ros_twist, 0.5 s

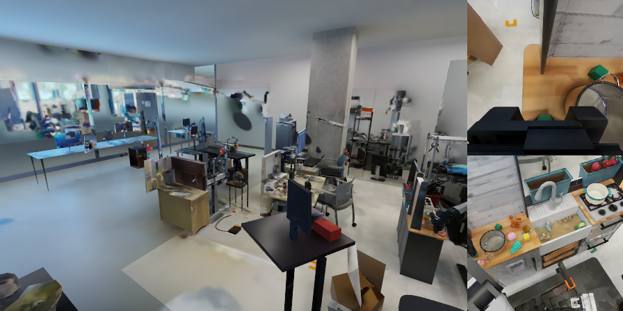R 538 236 193, 54 -7 -84, -1 -100 8, 27. Camera 1027 2990 1475, 56 -79 -25, -81 -58 0

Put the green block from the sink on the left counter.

twist: {linear: {x: -0.002, y: 0.001, z: -0.002}, angular: {x: -0.01, y: 0.00, z: 0.00}}
gripper: {position: 0.023}
